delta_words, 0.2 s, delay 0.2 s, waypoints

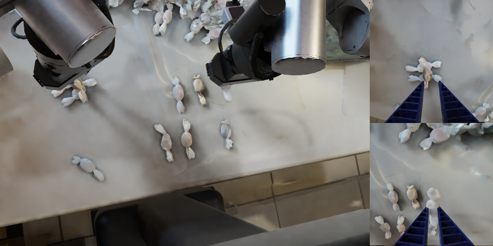R 248 667 157, 0 100 0, 98 0 18, 18. L -42 667 156, 0 100 0, 77 0 64, 28. Camera 718, 23 97 10, 97 -24 0

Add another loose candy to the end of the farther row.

R down 29 near 1 tipaway 0 close 14 L left 5 down 22 near 7 ccw 3 open 1
